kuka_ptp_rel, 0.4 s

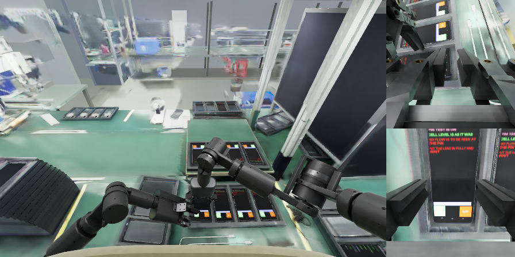R joints -36 103 31 -57 32 93 55, 484 -38 40, 15 1 -99, 1 -100 -1, 62. L joints -96 -93 142 -112 -24 77 40, 401 -13 87, 10 -71 -70, -98 4 -18, 16. Torso joints 93. Base. Camera 113 0 753, 80 0 -61, 0 -100 0

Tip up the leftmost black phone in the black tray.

R: PTP_REL {A1 0.41, A2 -0.17, A3 -1.06, A4 0.00, A5 0.97, A6 0.01, A7 0.36}
R: GRIP(64.9)
L: PTP_REL {A1 -0.25, A2 -0.07, A3 -0.15, A4 0.00, A5 -0.35, A6 0.26, A7 -0.11}
L: GRIP(15.8)
